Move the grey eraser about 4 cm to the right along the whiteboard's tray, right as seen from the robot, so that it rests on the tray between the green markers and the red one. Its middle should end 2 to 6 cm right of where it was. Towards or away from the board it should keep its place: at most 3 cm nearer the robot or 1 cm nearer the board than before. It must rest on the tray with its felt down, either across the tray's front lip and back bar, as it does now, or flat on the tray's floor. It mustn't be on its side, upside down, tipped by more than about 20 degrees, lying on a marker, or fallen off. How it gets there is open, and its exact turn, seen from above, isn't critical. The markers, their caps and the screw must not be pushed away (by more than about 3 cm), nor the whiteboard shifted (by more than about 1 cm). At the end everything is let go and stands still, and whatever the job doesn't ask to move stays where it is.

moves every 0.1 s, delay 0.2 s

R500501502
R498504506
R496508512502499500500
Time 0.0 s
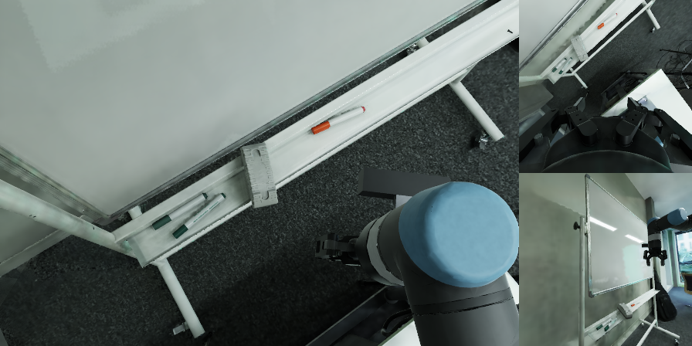C574 R539659264499600503599501489085

R494513519503498500500
R492518524504497500500
R490523529504497500500
R487528531505497501500
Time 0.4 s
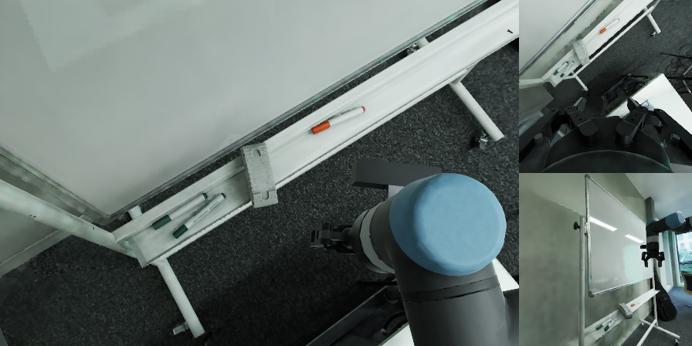C574 R537663271499600507600502491085

R486532534505497501500
R484536534505496501500
R483539535506495500500
R482542533507495500500
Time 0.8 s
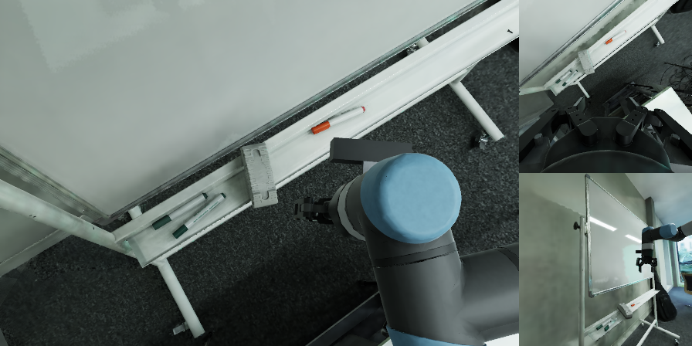C574 R531673284497599514600504495085

R482544531507495500500
R481546528507495501500
R481547525508495501500
R481547522508495501500
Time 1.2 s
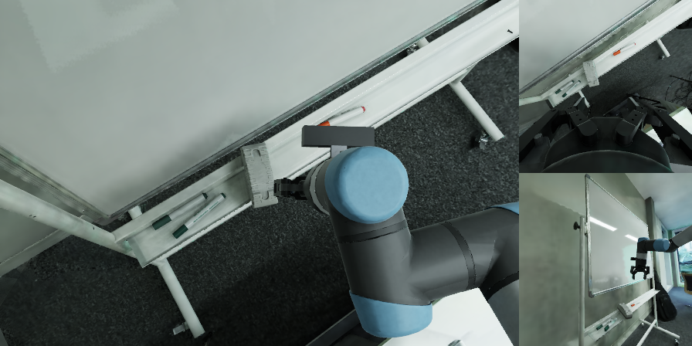C574 R524687296495597523600505502085

R482546517508495501500
R483545513507495501500
R484544508508495501500
R485543504508495501500
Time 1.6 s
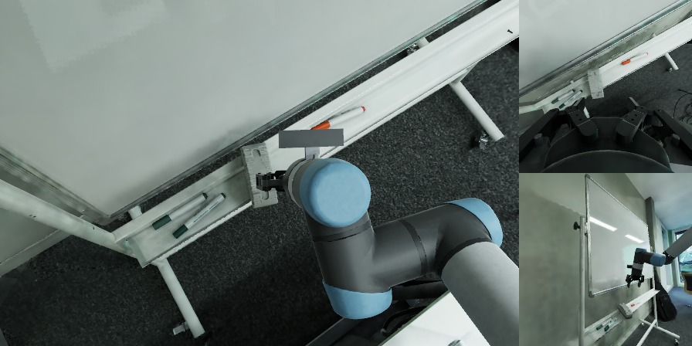C574 R517703304491594534599506509085

R486540500507495501500
R488537497507495500500
R489533495506496500500
R491530492506496501500
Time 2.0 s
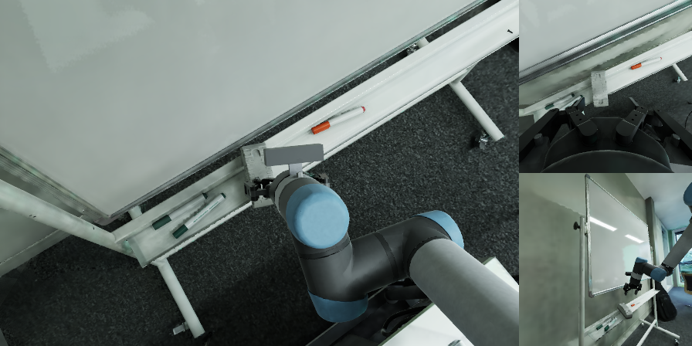C574 R512717306487589543599507516085

R492526491505496501500
R494523490505497501500
R495520490504497500500
R497517490504498500500
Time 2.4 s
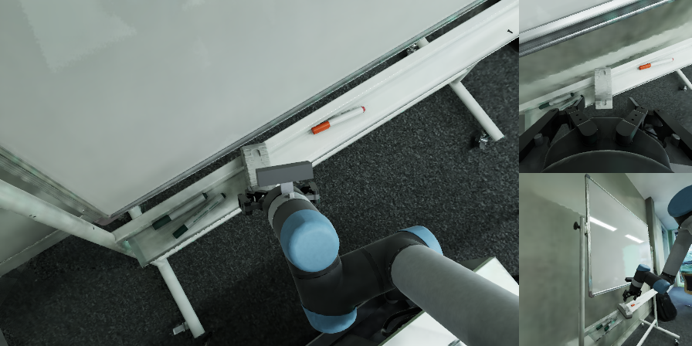C574 R508726304484585549598507521085

R498513490503498500500
R499510492
R500507494500499500500
R500505496
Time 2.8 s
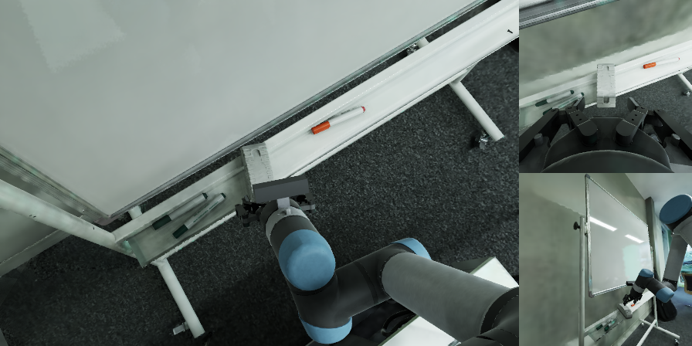C574 R507730301482583553597506523085

R500503496
R501502497
R501502497
R501501498
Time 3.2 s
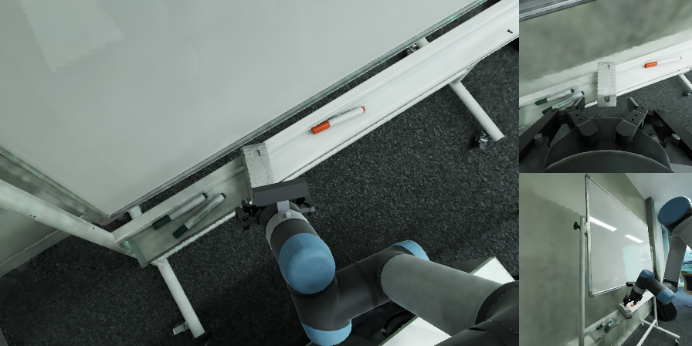C574 R507731301482583553597506524085

hold
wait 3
R499505504
R498509508
R498512511
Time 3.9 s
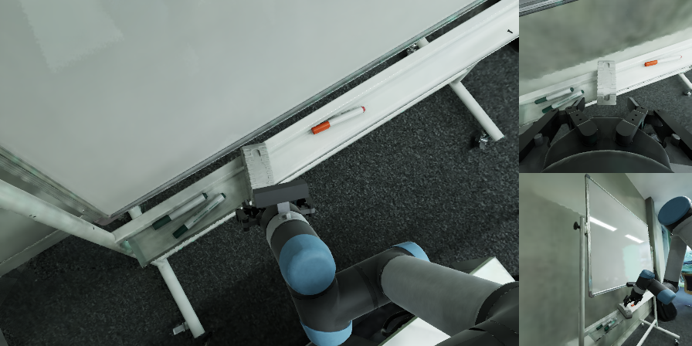C574 R507732300482583553597506524085

R498512512
R498512513
R498512513
R499512513501499500500
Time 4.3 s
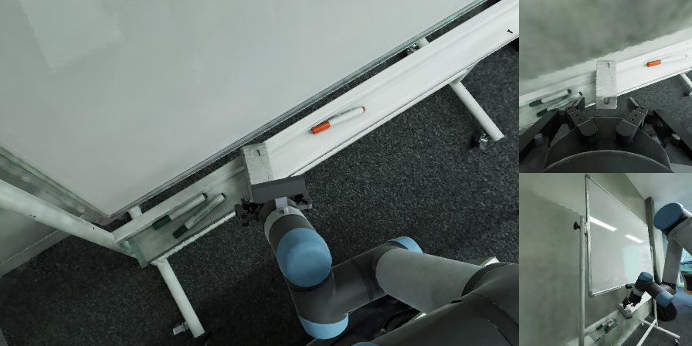C574 R506736304482583552597506524085

R499508509
R498508509
R497509510
R497512512
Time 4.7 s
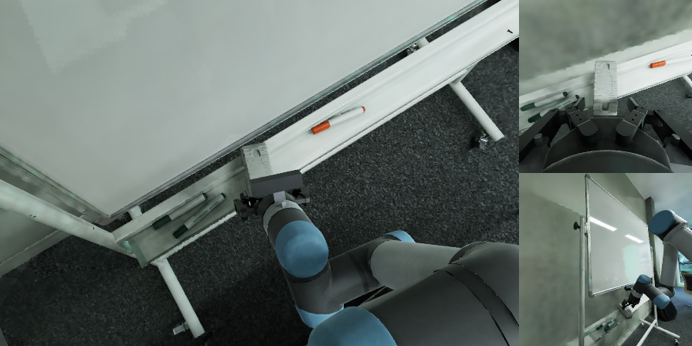C574 R506740307481583553597506525085

R497511512
R498510511
R498509510
R499507508
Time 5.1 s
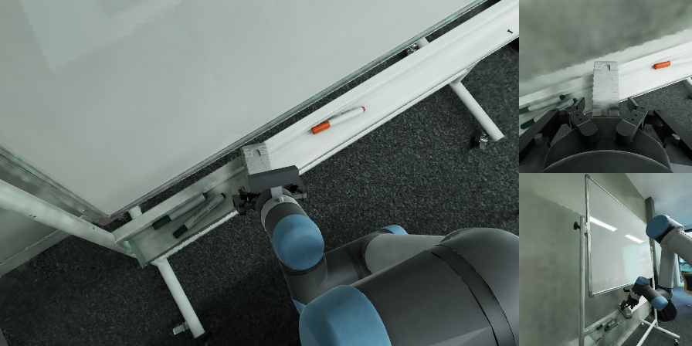C574 R505744311481583553597506525085

R498506508
R498506507
R498507507
R499506507
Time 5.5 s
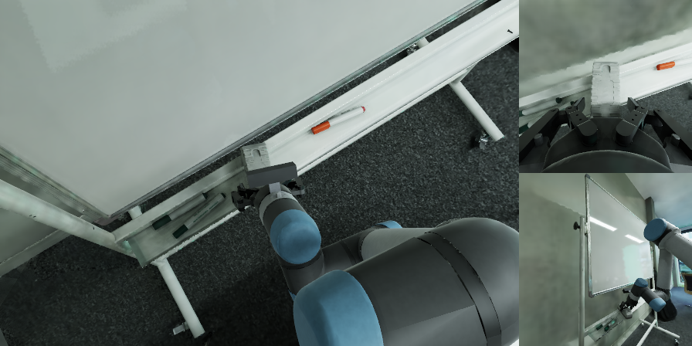C574 R504746313481583553597506525085

R499505507
R499503505
R500502503500500500492
R500500501500500500492
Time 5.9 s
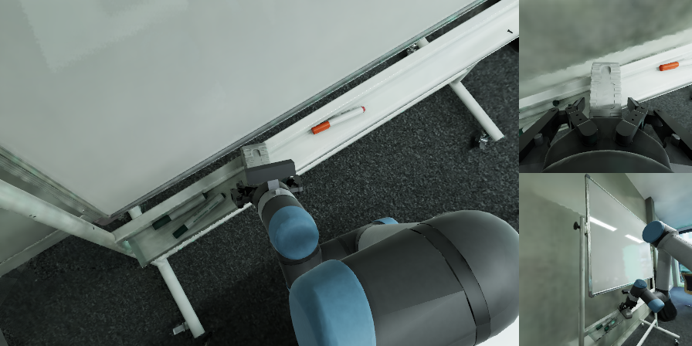C574 R503748315481583553597506525085

R500500501500500500482
R500499501500500500489
R500498501500500500478
R500496500500500500488
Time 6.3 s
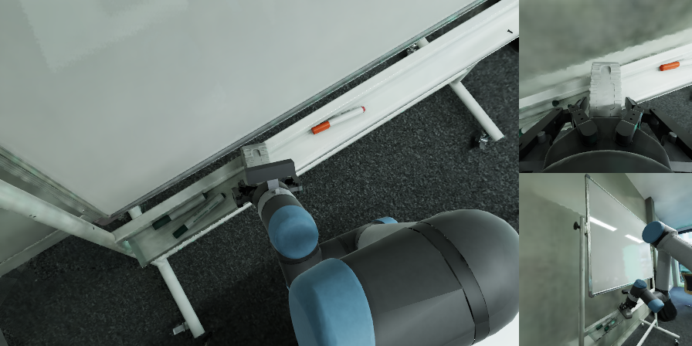C574 R503748315481583553597506525066

R500495501500500501476
R500495501500500501487
R501495501500500500470
R501494500500501500470
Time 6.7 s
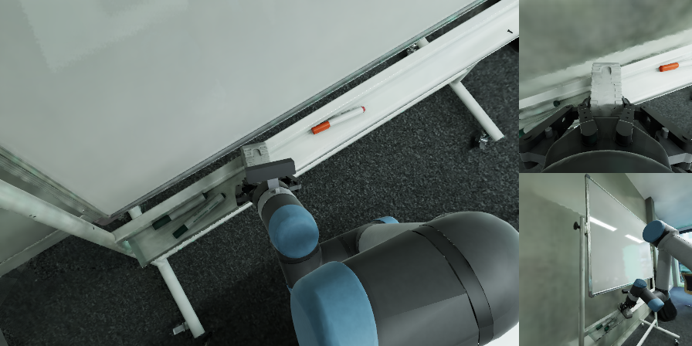C574 R503747315481583552597507525053

R501492500500501500460
R500490500501500500460
R500493500501500500460
R499496499
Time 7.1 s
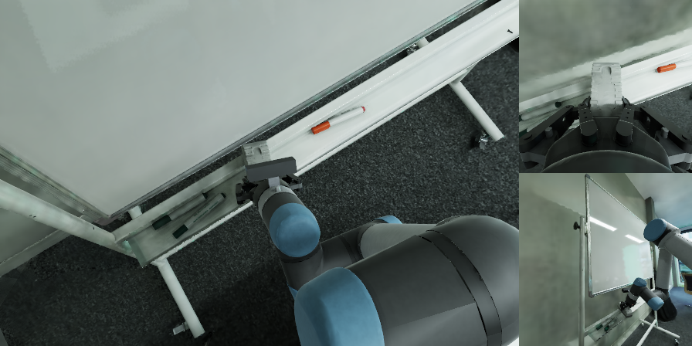C574 R504745315481583553597507524053

hold
hold
hold
hold
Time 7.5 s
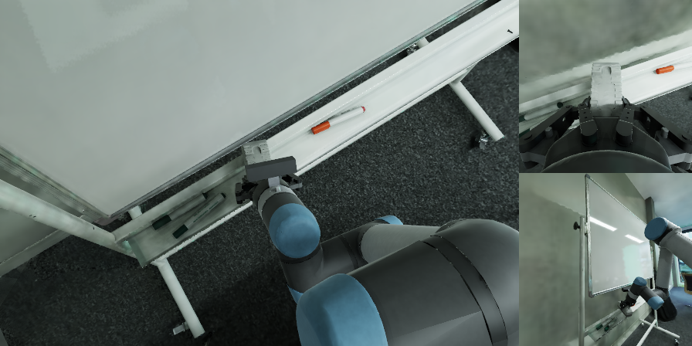C574 R504744315481583553597507524053

R504499503
R508500505
R511500507
R510500506
R507500505
R506500504
R507501504
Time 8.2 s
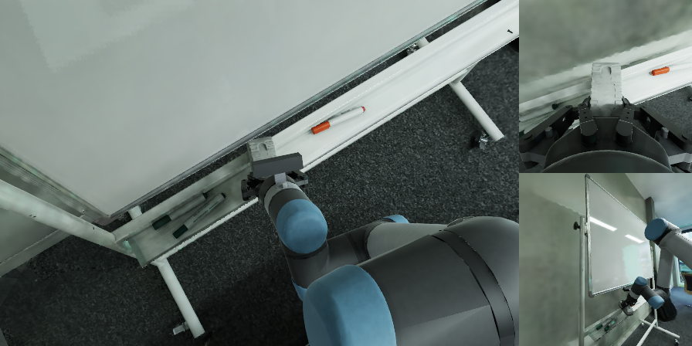C574 R507744317481583553597506524053

R508501505
R507502505
R506502504
R505502504
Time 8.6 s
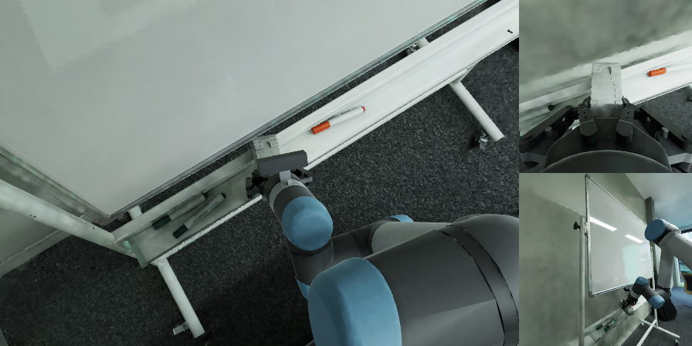C574 R509744318481582553597506524053

R505502503
R505503503
R504503503
R503503502
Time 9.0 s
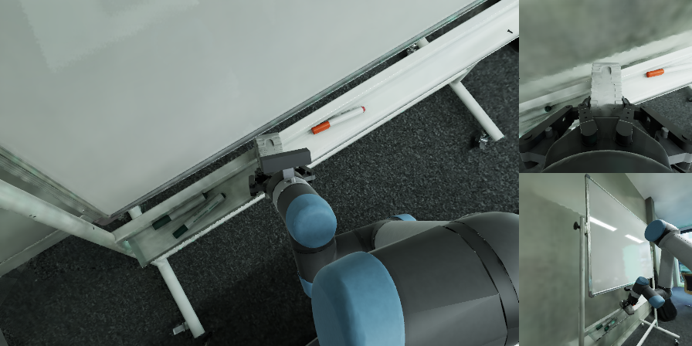C574 R511744319481582553597506524053

R502504502
R502504502
R501505501
R501504501
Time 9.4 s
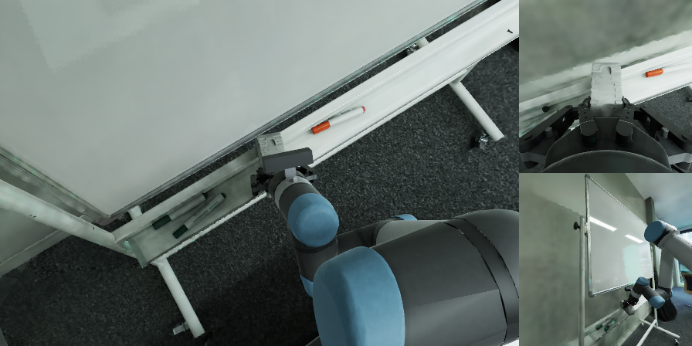C574 R511745320481583553597506524053

R501504502
R501504502
R501504502
R502504502
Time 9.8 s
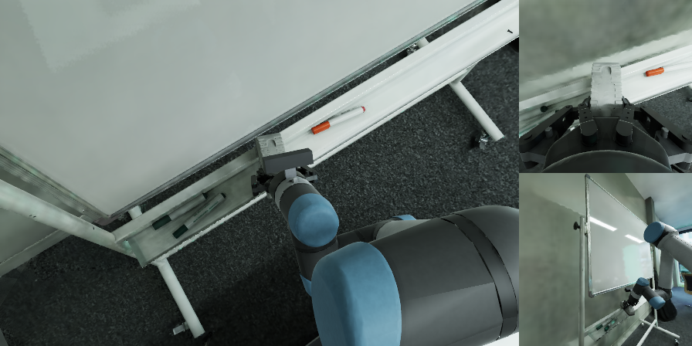C574 R511746320481583553597506524053

R502503502
R501504502
R501504502
R501503502
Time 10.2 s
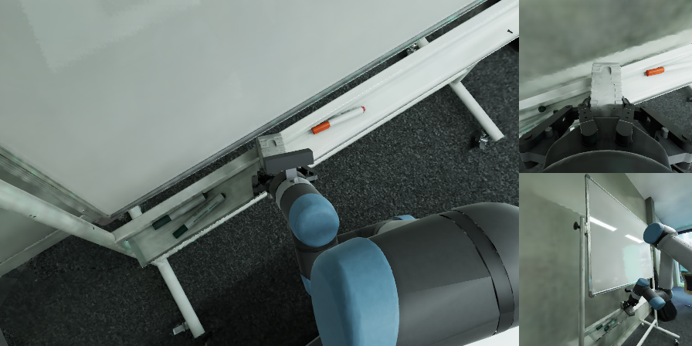C574 R512747320481583553597506524053

R501502502
R501501501
R501501501
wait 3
R500500500500500500514
R500500500500500500514
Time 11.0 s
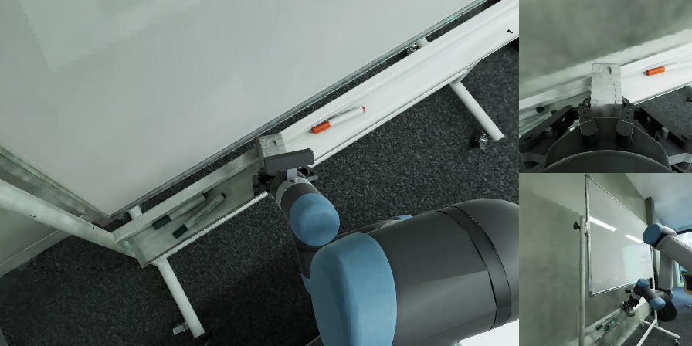C574 R512748320481583553597507524053

R500500500500500500527
R500500500500500500522
R501497497500500500518
R501495495500500500508
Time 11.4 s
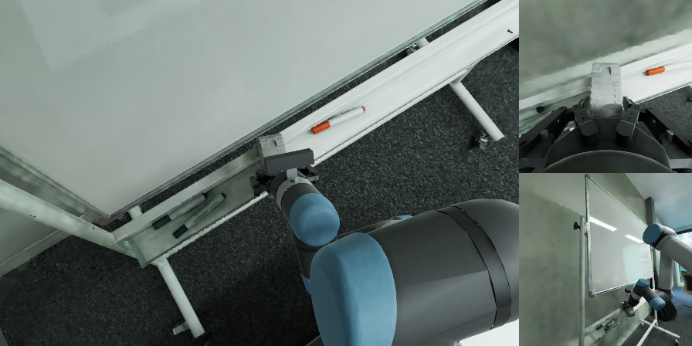C574 R512748320481582553597507524077

R502492492
R503490490
R503488488
R503487488
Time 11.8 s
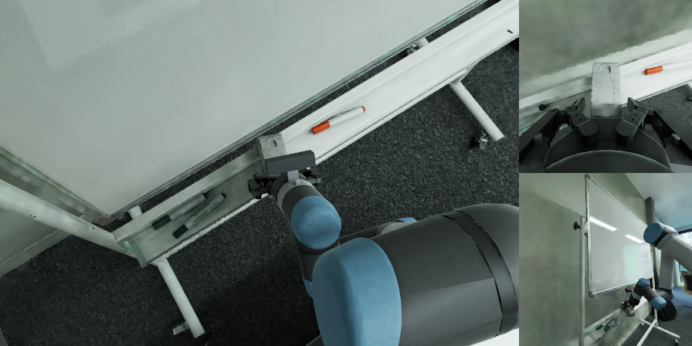C574 R513746318481582553597507524085

R503488488
R503489489
R503490488
R503489488
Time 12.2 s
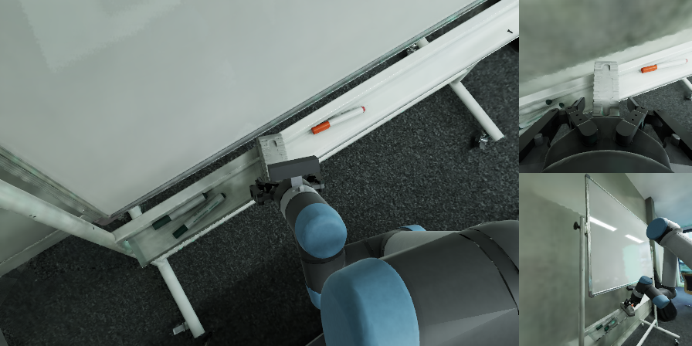C574 R514741314481582553597507524085

R504488487
R504488488
R503488487
R503488487
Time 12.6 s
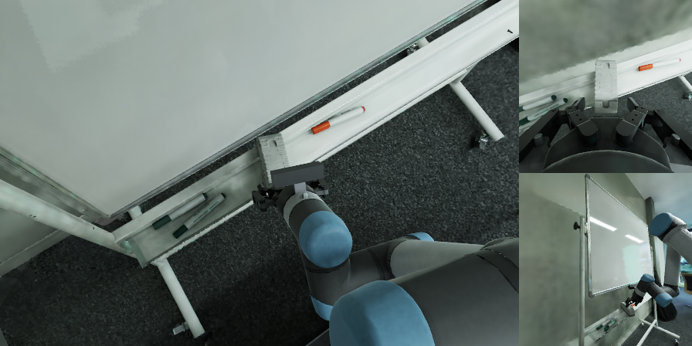C574 R515738310481582553597507524085

R503488488
R502493492
R501497496
R500500498
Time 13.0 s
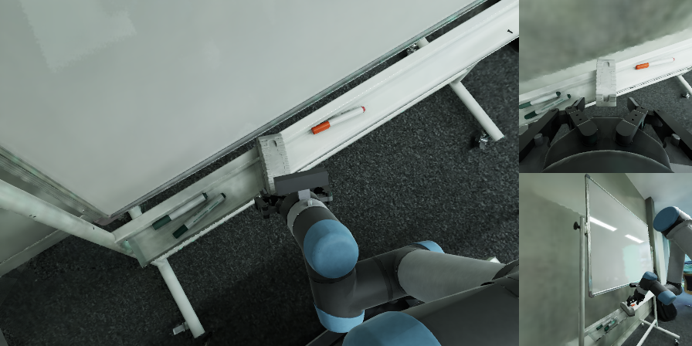C574 R516734306481582553597507524085

R500500498
hold
hold
hold
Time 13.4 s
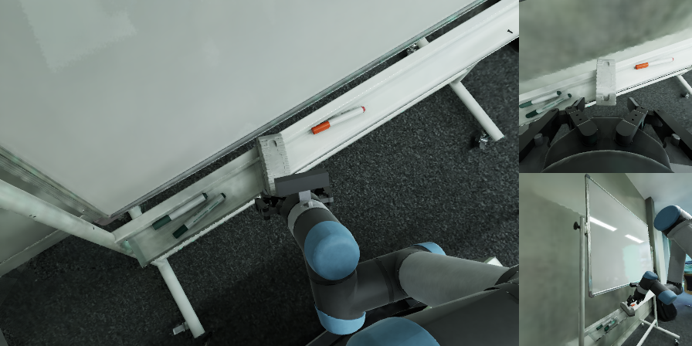C574 R516734306481582553597507524085

hold
hold
hold
hold
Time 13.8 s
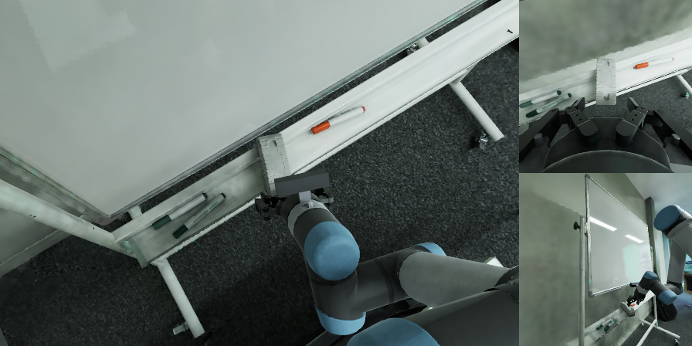C574 R516734306481582553597507524085

hold
hold
hold
hold
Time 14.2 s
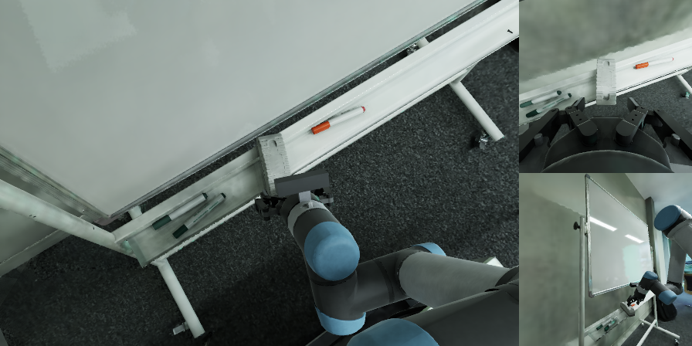C574 R516734306481582553597507524085

done
